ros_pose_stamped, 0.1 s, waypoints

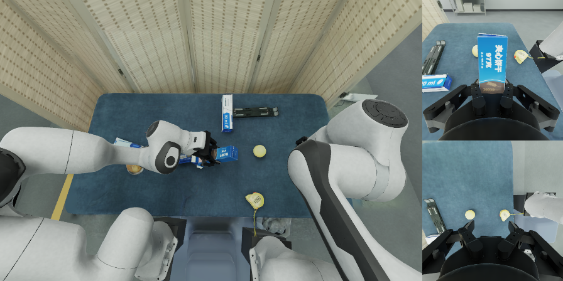R 319 -245 293, -5 2 -100, -100 2 5, 85. L 377 22 122, 1 -70 -72, -100 -1 0, 49. Camera 148 16 874, 37 6 -93, 12 -99 -1
right_pose: {position: {x: 0.3192, y: -0.2454, z: 0.2931}, orientation: {x: 0.700, y: -0.713, z: -0.026, w: 0.010}}
right_gripper: {position: 0.0849}
left_pose: {position: {x: 0.3772, y: 0.0221, z: 0.1220}, orientation: {x: 0.660, y: -0.650, z: 0.267, w: 0.265}}
left_gripper: {position: 0.0491}

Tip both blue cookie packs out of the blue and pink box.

left_pose: {position: {x: 0.3796, y: -0.0157, z: 0.1173}, orientation: {x: 0.663, y: -0.647, z: 0.267, w: 0.264}}
left_gripper: {position: 0.0490}
